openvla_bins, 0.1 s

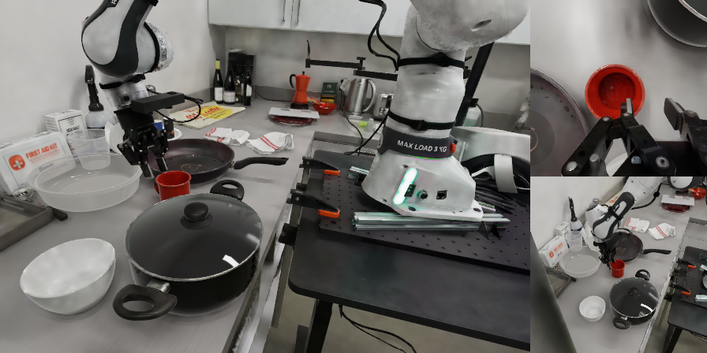R -274 -14 678, 22 91 35, -38 41 -83, 45. Camera 434, 7 -89 -46

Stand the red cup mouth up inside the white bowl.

129 134 130 127 128 128 131
